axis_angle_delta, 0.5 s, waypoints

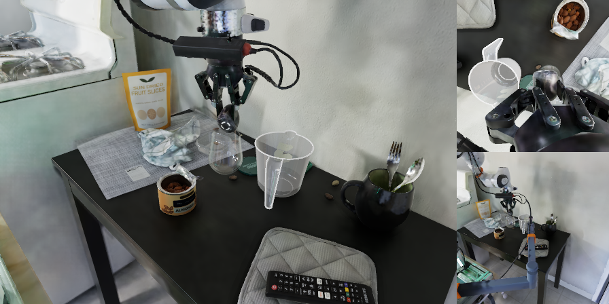R 551 4 186, 3 -6 -100, -36 93 -7, 32. Camera 94 -445 474, 61 59 -52, 71 -71 3

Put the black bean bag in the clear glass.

position: 3.9 4.2 0.6; rotation: 0.82 0.43 -0.38 4.5; gripper: 0.0
